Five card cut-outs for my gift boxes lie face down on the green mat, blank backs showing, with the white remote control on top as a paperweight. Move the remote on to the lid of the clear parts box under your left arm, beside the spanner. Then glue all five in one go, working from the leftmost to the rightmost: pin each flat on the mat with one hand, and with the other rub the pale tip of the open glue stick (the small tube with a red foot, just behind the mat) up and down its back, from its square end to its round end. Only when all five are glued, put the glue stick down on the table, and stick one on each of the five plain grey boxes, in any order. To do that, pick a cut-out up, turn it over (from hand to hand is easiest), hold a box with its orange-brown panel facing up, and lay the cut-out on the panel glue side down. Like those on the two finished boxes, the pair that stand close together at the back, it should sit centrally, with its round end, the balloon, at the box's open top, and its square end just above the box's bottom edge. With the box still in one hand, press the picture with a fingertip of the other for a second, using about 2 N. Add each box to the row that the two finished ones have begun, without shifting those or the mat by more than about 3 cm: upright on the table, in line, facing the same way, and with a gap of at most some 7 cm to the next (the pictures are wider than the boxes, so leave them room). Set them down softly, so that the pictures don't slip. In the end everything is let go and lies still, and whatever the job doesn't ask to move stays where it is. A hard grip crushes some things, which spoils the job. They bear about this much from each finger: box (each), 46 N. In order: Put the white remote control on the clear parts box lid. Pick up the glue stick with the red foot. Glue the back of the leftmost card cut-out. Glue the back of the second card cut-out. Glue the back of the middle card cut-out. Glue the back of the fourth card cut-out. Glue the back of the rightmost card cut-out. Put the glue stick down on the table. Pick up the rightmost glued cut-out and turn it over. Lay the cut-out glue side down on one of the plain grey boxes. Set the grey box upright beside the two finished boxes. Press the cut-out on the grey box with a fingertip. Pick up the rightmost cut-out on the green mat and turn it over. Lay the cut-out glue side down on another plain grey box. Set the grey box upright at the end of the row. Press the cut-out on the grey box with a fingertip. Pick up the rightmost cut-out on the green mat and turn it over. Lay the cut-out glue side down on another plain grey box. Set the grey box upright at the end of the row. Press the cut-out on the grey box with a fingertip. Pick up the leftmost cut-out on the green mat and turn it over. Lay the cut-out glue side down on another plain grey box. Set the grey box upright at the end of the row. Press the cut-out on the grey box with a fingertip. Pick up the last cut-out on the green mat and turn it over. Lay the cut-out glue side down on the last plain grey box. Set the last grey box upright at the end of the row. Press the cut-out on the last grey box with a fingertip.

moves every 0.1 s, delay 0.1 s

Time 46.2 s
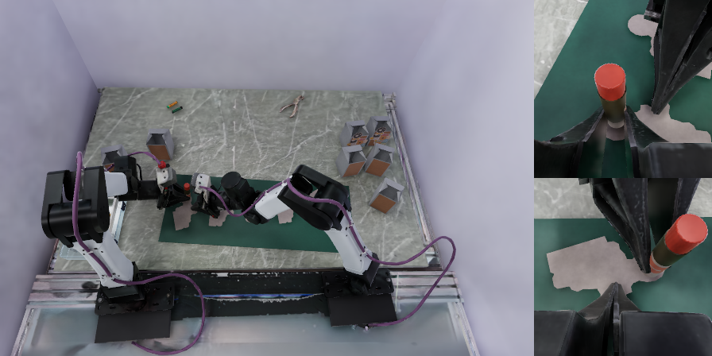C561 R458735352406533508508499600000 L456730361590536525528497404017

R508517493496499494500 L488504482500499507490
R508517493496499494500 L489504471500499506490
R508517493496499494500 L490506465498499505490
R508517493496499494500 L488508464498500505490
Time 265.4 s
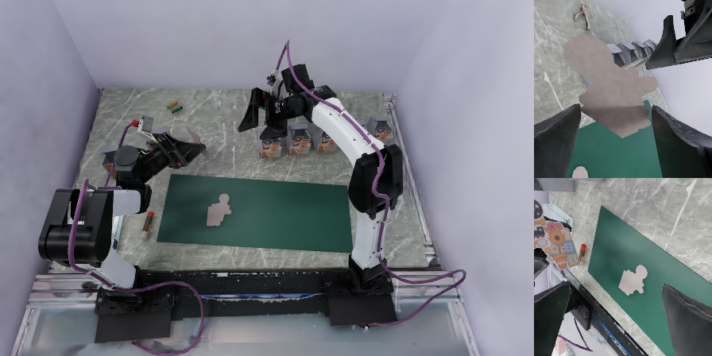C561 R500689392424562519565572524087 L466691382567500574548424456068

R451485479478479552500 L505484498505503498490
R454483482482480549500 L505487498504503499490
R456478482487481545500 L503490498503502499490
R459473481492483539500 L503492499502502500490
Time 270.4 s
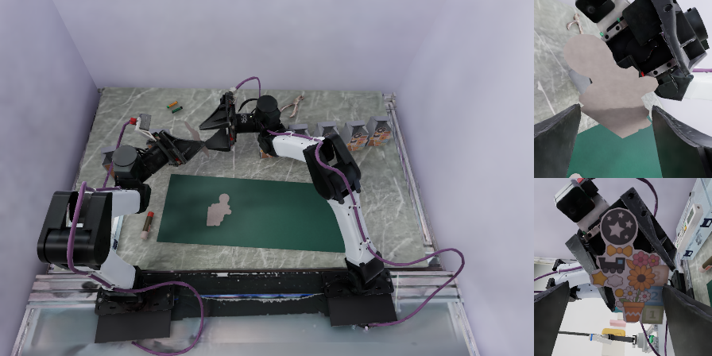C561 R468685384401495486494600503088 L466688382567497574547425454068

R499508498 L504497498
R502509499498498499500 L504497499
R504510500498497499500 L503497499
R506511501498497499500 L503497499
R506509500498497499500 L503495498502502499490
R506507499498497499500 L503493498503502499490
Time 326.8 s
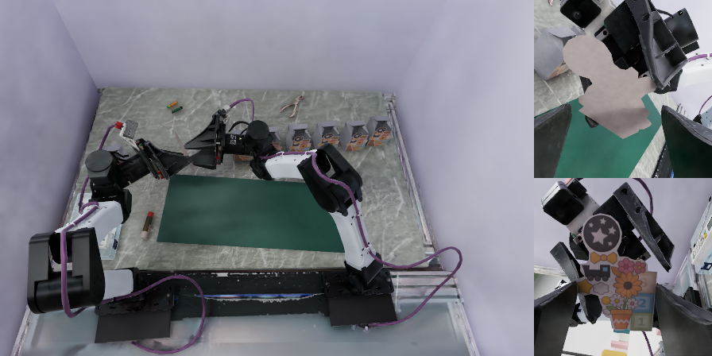C561 R460683368401488497488599503073 L460683367577501563546430445085

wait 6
L496500497
L492500493
L483501487499499501500
L478500480
L469500480496498507500
L463504483493496512500
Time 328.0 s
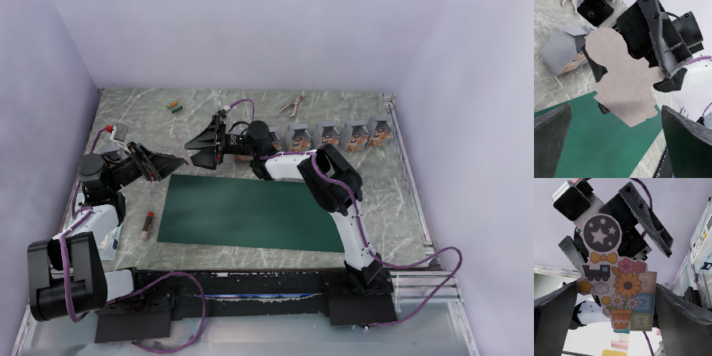C561 R460683368401488497488599503073 L453683366574502567549430448085

L454511496484491520500
L448515507479486526500
L443525514471481531500
L436536516466476535500
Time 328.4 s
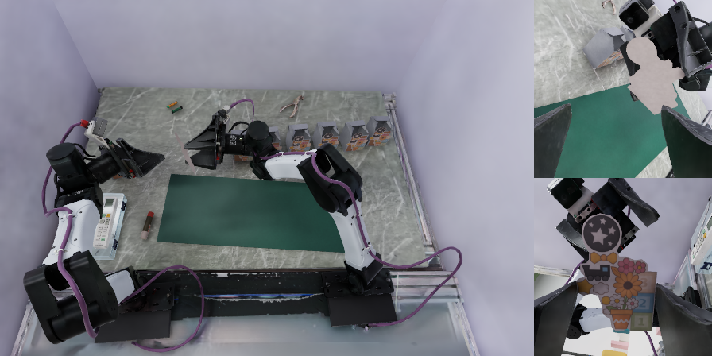C561 R460683368401488497488599503073 L439681368563519575567437460085

L430542515462472538500
L428543512462471539500
L428539511464471539500
L430533512467472539500
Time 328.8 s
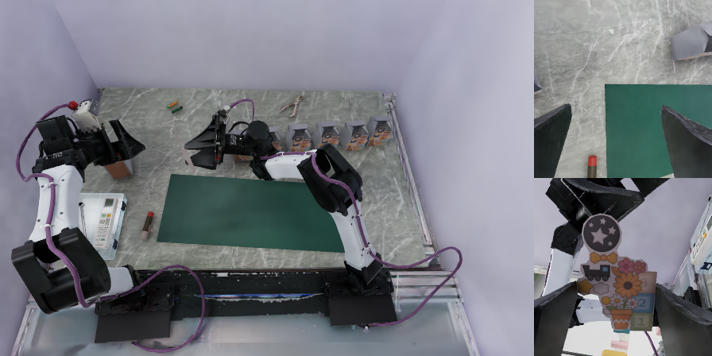C561 R460683368401488497488599503073 L419690377529560575591458499085

L439529511474476534500
L447525509479480529500
L463518505487486520500
L475510506493491513500
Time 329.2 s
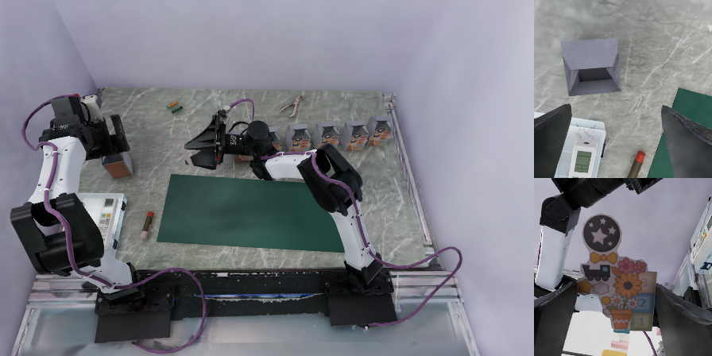C561 R460683368401488497488599503073 L404700381496581559596488523085

L486501505498495508500
L493494506501497505500
L497490507503499503500
L499490508503500502500
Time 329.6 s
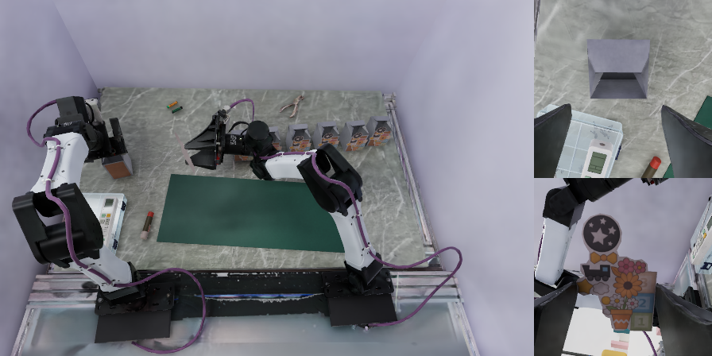C561 R460683368401488497488599503073 L398705380484585551595500531085

L500490508503500502500
L500490508503500502500
L500491507503500501500
L500494505
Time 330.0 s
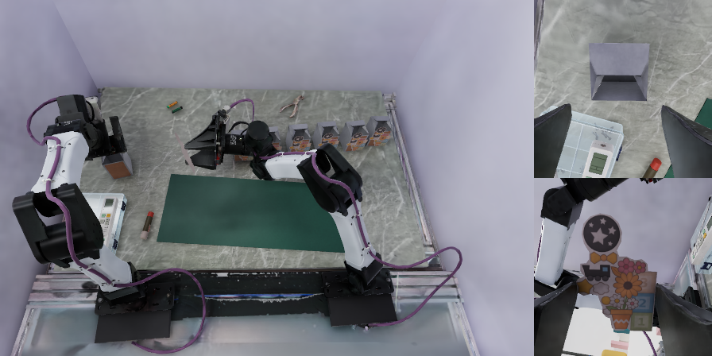C561 R460683368401488497488599503073 L398704382483584552595501531085

L499497502
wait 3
L499504502
L499507504
L498516507
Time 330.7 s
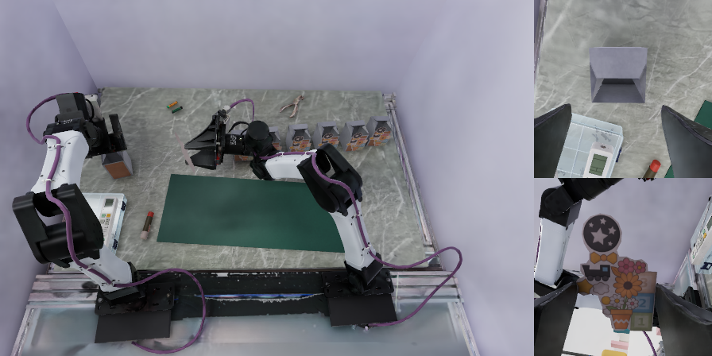C561 R460683368401488497488599503073 L398703383482583553595501530085

L497525509
L497533510
L497537508
L498535507
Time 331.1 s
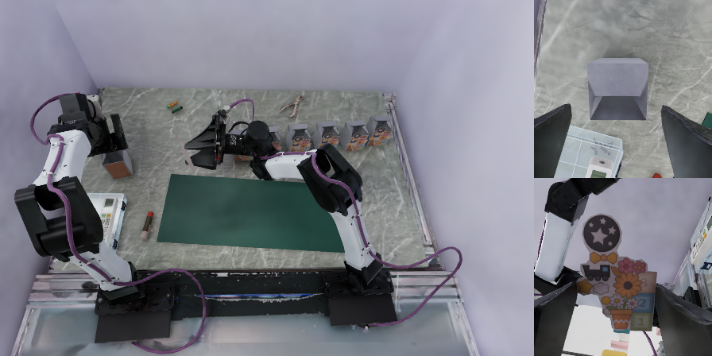C561 R460683368401488497488599503073 L397708386482582554595501530085

L499524504
L499520503
L500518502
L500520501
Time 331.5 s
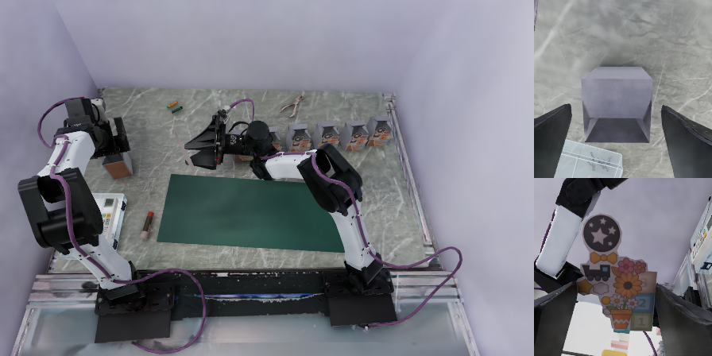C561 R460683368401488497488599503073 L396713389482582554595501530085

L501522499
L501521498
L501520497
L501519497
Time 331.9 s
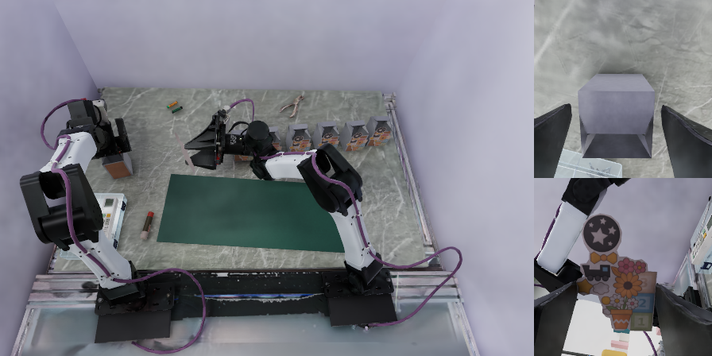C561 R460683368401488497488599503073 L396717391482582555595501530085

L501519497
L502516496
L502514495
L503512493
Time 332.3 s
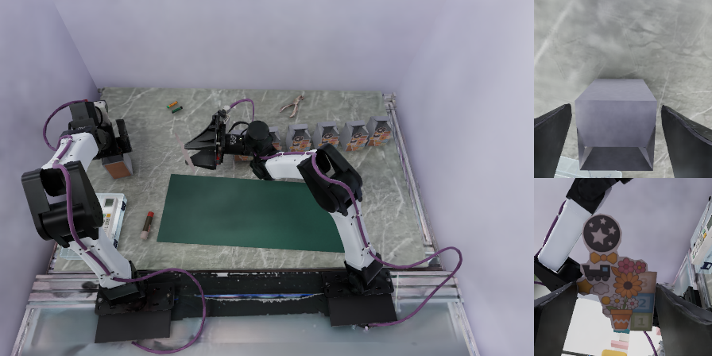C561 R460683368401488497488599503073 L395719392482582555595501531085

L503511493
L503511492
L503511492
L503510493
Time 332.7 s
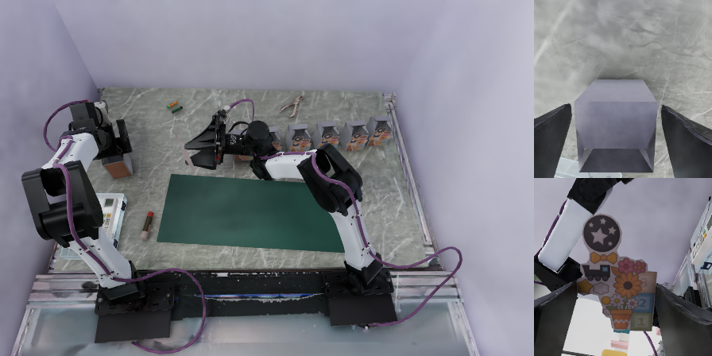C561 R460683368401488497488599503073 L395719392482581555595501531085

L502506496
L501502499
hold
hold
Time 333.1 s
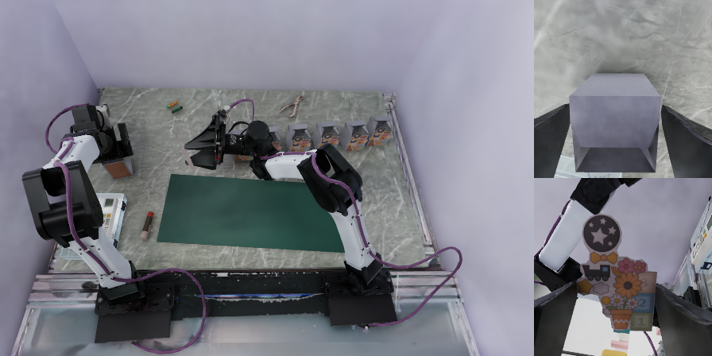C561 R460683368401488497488599503073 L396721390482583553595501530085

L500500500500500500466
L500501500500500500466
L500501500500500500476
L500500500500500500490
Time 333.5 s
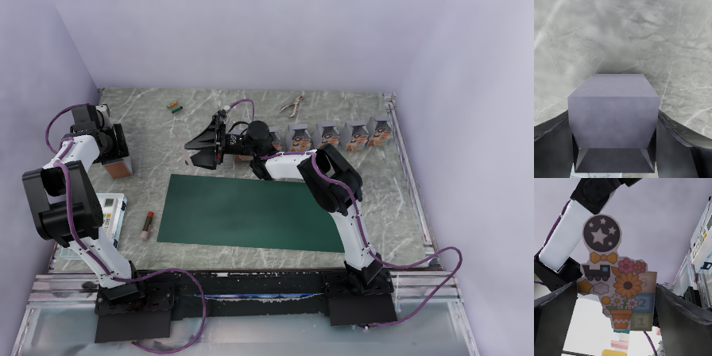C561 R460683368401488497488599503073 L396721390482583553595501531062

L500500500500500500490
L500501500500500500490
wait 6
R503500499503499497500 L500496499
R506499498507498494500 L501491498
R513498496515496487500 L503481497499500499490
R519497494522494481500 L506472495498499498490
R527498495529493474500 L519463490493496493490
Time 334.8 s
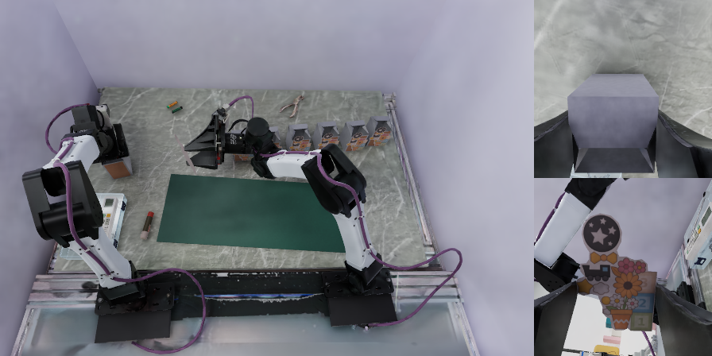C561 R461682367400494494493599510073 L396721390483583553595500531062

R532501496534491469500 L531455488489494489490
R534506495537489465500 L551456483482489482490
R538514491537488461500 L565464474474485476490
R544521488538488456500 L577480463465481470490
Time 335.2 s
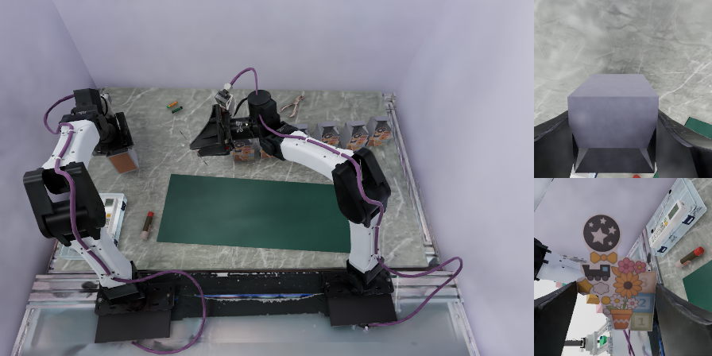C561 R467675367402516490511591540073 L405710391488588546593494535062

R550521488541488453500 L585493454458478466490
R555516485544487451500 L589496448455477463490
R559512484546486450500 L591491448455475462490
R559512481544486450500 L592486451456475462490
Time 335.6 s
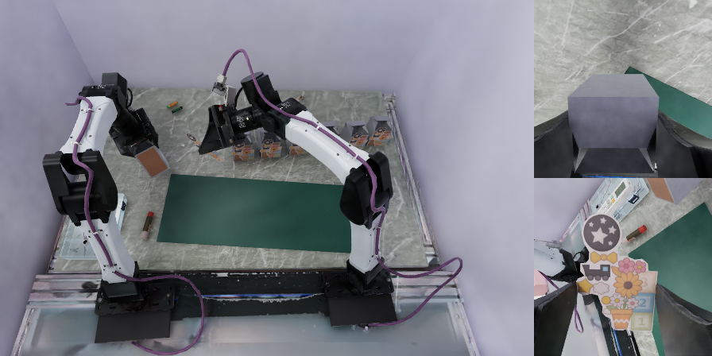C561 R475676368413549497534565568073 L428709386510598516583483553062

R557516482540487452500 L593484454456475462490
R548524490532490459500 L593484458456475462490
R538527500526493465500 L594483462456475462490
R522529507519495475500 L587484467459476464490
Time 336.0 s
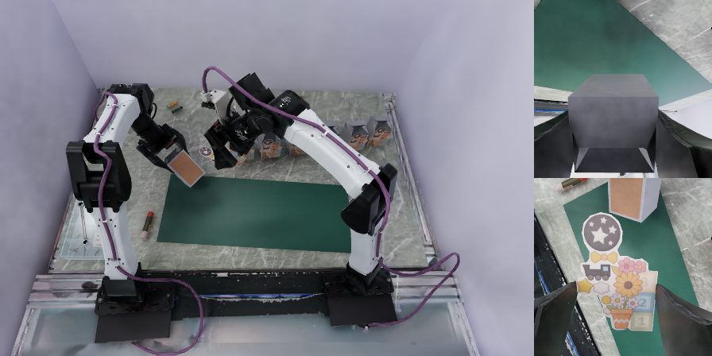C561 R486677362436576512540519590073 L453711377541590486564483575062

R510531510513497483500 L580485470460477465490
R503530509507499489500 L563485478468480471490
R497526508504499493500 L549483488475483476490
R495516507503499496500 L530481497484487483490
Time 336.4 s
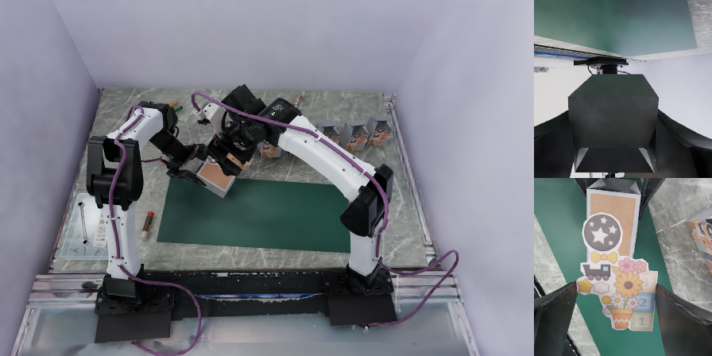C561 R490684363448583519538503592073 L475713367566569469546496588062

R495513505502499497500 L518480501490491488490
R496514503500499496500 L509482500492494492490
R498514502500499496500 L506484498493496493490
R498514501499499496500 L505485496493497494490
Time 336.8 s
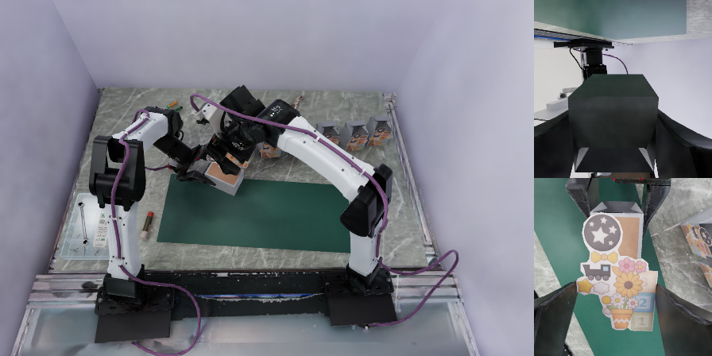C561 R489684364448583521538500592073 L480712368573562470540497592062

R498514501499499496500 L504485495493498494490
R498514500499499496500 L503487495493498495490
R498512500499500496500 L502490495494499497490
R500507500 L501493497496499498490
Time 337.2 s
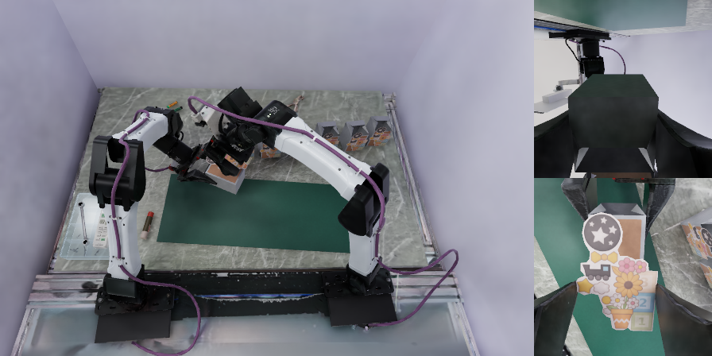C561 R488686365450584521538500593073 L481710367576558470538498592062

L500496499
R502498500 L500498500
R502497500
R502497500
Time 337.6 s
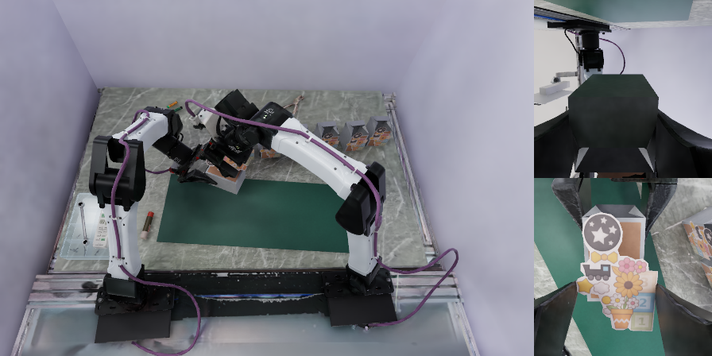C561 R488688365451585521537499593073 L481708366577555468537501593062

R501497500 L499500502
R501497500 L499500502
R501497500 L499500502
R501497500
R500497500
